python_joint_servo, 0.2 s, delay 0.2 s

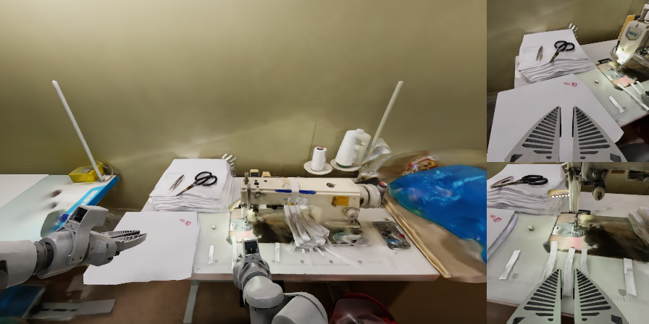R joints -67 -5 -36 -125 22 -54 -43, 457 21 21, 74 11 -67, 14 -99 0, 22. L joints 87 35 -40 -140 -33 63 -30, 443 349 153, 70 -27 -67, -36 -93 0, 21. Base. Camera 52 24 664, 85 1 -53, 0 -100 -1
right.servo_j([-1.176, -0.082, -0.628, -2.183, 0.383, -0.935, -0.756])
right.gripper.move(0.022)
left.servo_j([1.519, 0.619, -0.706, -2.449, -0.575, 1.095, -0.517])
left.gripper.move(0.021)
base.move(0.000, 0.000, 0.000)

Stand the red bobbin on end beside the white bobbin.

right.servo_j([-1.208, -0.070, -0.629, -2.306, 0.388, -1.031, -0.798])
right.gripper.move(0.023)
left.gripper.move(0.023)
